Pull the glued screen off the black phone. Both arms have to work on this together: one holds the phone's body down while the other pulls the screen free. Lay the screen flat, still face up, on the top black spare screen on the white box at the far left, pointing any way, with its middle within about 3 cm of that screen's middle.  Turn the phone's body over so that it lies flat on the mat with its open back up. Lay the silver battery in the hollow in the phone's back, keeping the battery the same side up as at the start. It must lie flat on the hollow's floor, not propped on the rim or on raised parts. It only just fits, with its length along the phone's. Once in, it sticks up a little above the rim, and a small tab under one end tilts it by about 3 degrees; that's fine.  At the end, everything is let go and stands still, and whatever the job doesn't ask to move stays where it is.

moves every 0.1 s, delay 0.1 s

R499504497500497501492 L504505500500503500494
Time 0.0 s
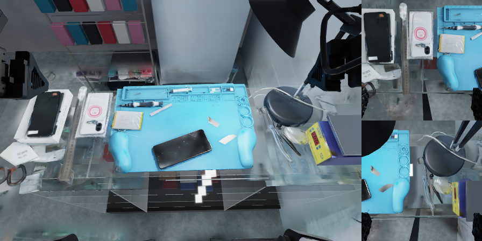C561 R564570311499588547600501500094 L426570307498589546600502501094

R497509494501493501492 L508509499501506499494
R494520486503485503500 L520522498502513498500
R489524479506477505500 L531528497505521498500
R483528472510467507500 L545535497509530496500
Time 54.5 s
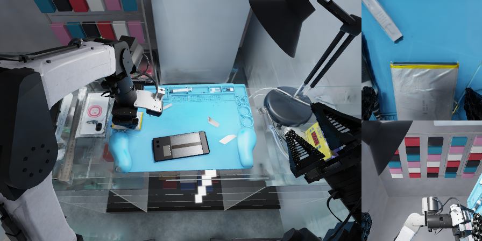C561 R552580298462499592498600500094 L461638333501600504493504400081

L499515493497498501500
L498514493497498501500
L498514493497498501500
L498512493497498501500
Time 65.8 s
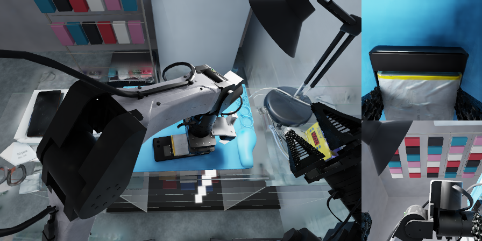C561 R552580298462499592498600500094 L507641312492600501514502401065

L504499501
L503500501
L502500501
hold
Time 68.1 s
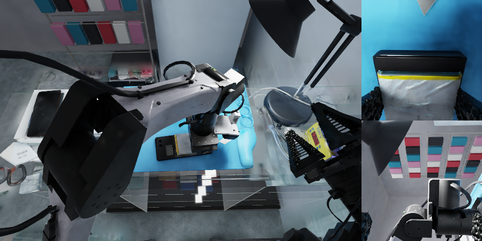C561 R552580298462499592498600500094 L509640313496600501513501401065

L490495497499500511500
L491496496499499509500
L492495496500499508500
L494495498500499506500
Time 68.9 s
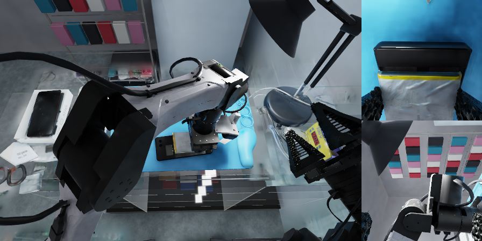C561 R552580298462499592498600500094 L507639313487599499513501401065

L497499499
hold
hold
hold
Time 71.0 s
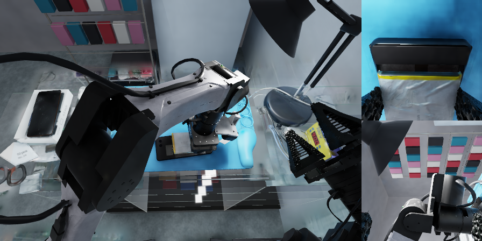C561 R552580298462499592498600500094 L507640313485599499513501401065

L499502499
L499502498
L499501498
hold
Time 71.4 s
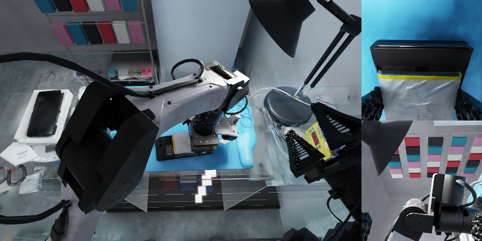C561 R552580298462499592498600500094 L507640313485599499513501401065

hold
hold
L500501499
L500501499
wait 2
L502500500
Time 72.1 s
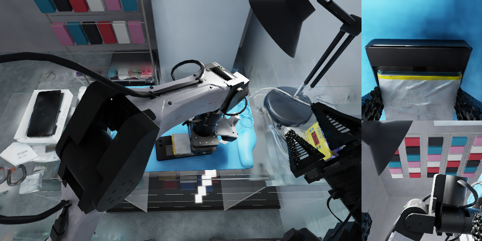C561 R552580298462499592498600500094 L506640312484599499513501401065

L503500501501500498500
L505501501
L506501501501500496500
L507500502501500496500
L508500502501500495500
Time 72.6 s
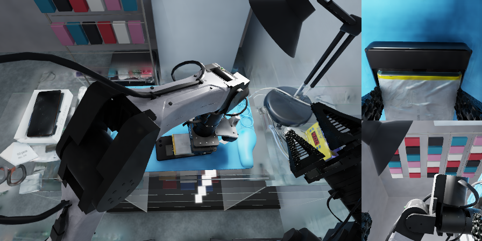C561 R552580298462499592498600500094 L507641312485599499513501401065

L508500502501500495500
L508500502501500495500
L507500501501500495500
L507500501501500496500
L507499501501500496500
L507499501501500496500
L507500501501500496500
L507500501501500496500
L507498501501500496500
L506497501501500496500
L507498501501500496500
L508499502501500495500
L508499502501500495500
L508499502501500495500
L508498502501500495500
L507499501501500496500
L507498501501500496500
L508498501501500496500
L508498502501500495500
L508499502501500495500
L508498502501500496500
L508497502500500496500
L508497503500500496500
L508497503500500496500
L508498502500500496500
L507499501500500496500
L507499502500500496500
L507499501500500496500
L507499501500500496500
L507499501500500496500
L507499501500500496500
L507498501500500496500
L507499502500500496500
L507499502500500496500
L508497502500500497500
L508496502500500497500
L508497502500500497500
L508498502499500497500
L508498502499500497500
L508498502499500497500
L507498502
L507498502
L505498502
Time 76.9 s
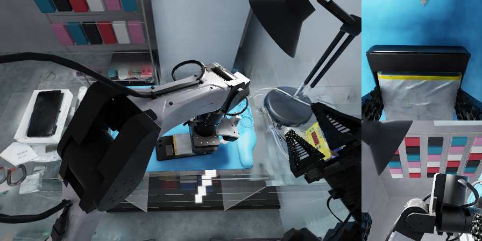C561 R552580298462499592498600500094 L508641312486599499513501401065

L503498501
L503498501
L503498501
L502498501
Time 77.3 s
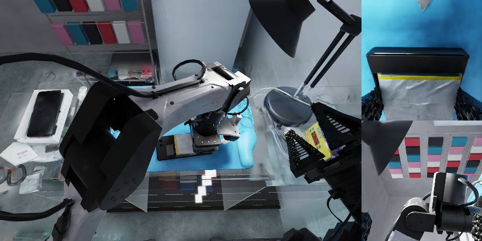C561 R552580298462499592498600500094 L508641312487599498513500401065

L501499501
hold
hold
L500500501501500500514
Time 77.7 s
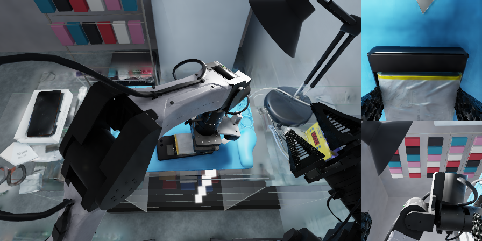C561 R552580298462499592498600500094 L509640312487599498513500401065

L500500501501500500509
L500500501501500500505
hold
hold
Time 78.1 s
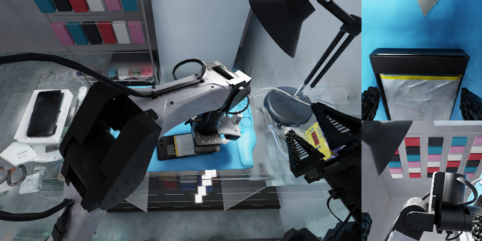C561 R552580298462499592498600500094 L509641313488599499513500401074

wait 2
L498497499
L498494499
L496487499501500498500
L494479499501500495500
L489467498502500487500
L484455497504500479500
L482449499506500472500
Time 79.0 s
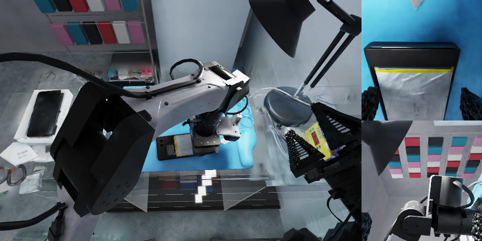C561 R552580298462499592498600500094 L508638311492600498513499401074

L483450504508500469500
L490462505507502472500
L496473503506503476500
L502483503504504483500
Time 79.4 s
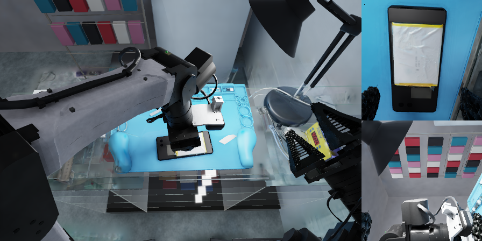C561 R552580298462499592498600500094 L500624310516599503516500401074

L503487502503503487500
L504488503503502491500
L502490502503501493500
L501490502503501494500
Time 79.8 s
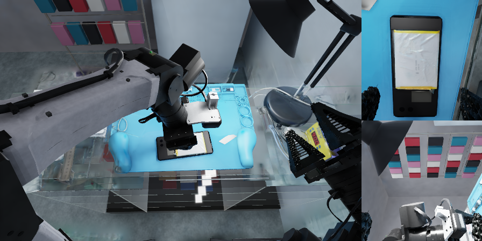C561 R552580298462499592498600500094 L500623310525597503514499401074

L500490502503501495500
L500490502503501495500
L500491503503500496500
L500495502502500498500
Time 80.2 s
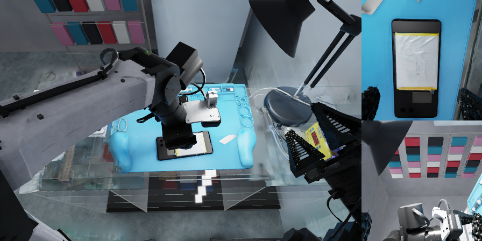C561 R552580298462499592498600500094 L500622310528596504513500401074

hold
hold
hold
hold
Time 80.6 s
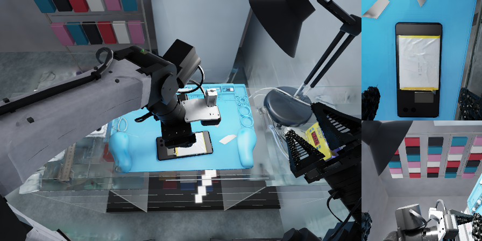C561 R552580298462499592498600500094 L500620311530595506513502401074

hold
hold
hold
hold
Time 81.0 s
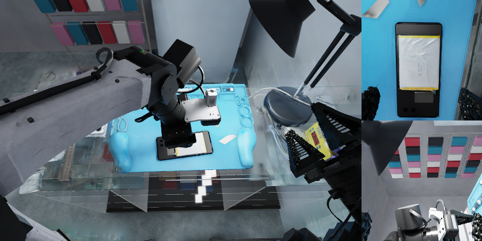C561 R552580298462499592498600500094 L500620311530595506513502401074

hold
hold
hold
hold
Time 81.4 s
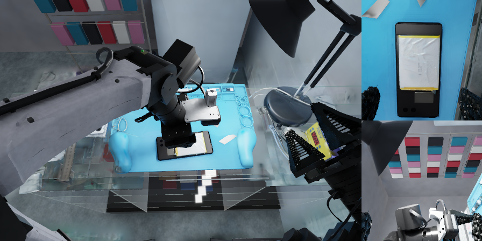C561 R552580298462499592498600500094 L500620311530595506513502401074

hold
hold
hold
hold
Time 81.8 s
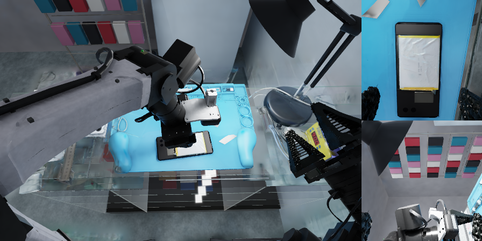C561 R552580298462499592498600500094 L500620311530595506513502401074

done
